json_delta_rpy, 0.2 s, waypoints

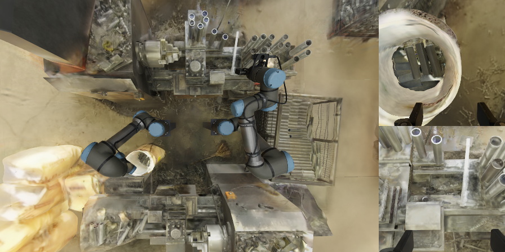R 380 -335 1344, 49 1 -87, 0 -100 -1, 87. L -349 722 787, -6 6 -100, 78 62 -1, 65. Camera 64 28 2137, -4 -1 -100, -2 -100 1

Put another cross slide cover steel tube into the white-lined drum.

{"left": {"position": {"x": 3.8, "y": 4.0, "z": 4.7}, "rotation": {"roll": 0.0, "pitch": -0.1, "yaw": -0.6}}}
